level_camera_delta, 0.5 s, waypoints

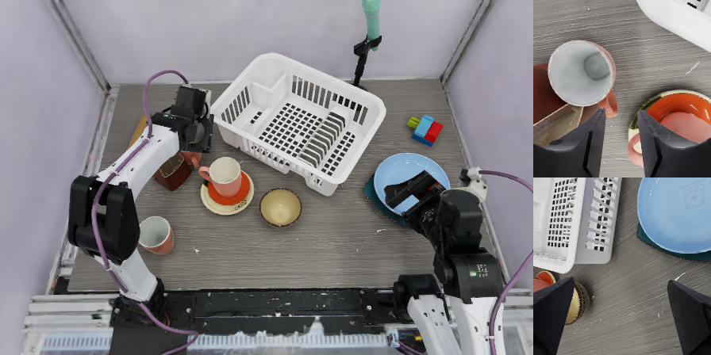R 286 738 360, 2 49 87, 76 56 -33, 89. L -203 821 570, -1 82 58, 99 8 -9, 32. Camera 944, -2 87 50, 100 2 0

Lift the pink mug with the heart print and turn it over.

R500500500 L500482513508500501500
